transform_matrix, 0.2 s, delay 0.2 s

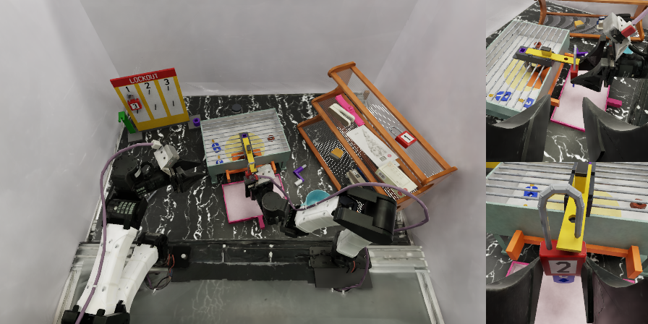R 250 -11 131, 93 37 -7, 37 -93 1, 42. L 190 147 290, 49 -86 -10, -87 -50 1, 36. Camera -192 2 962, 51 2 -86, 1 -100 -2
right matrix: 0.061 0.367 0.928 0.250 0.031 -0.930 0.366 -0.011 0.998 0.007 -0.069 0.131; gripper: 0.042
left matrix: 0.054 -0.868 0.494 0.190 -0.079 -0.497 -0.864 0.147 0.995 0.008 -0.095 0.290; gripper: 0.036

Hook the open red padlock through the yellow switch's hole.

right matrix: 0.062 0.340 0.938 0.266 0.038 -0.940 0.338 -0.003 0.997 0.015 -0.072 0.130; gripper: 0.000
left matrix: 0.057 -0.864 0.500 0.191 -0.078 -0.504 -0.860 0.148 0.995 0.010 -0.096 0.290
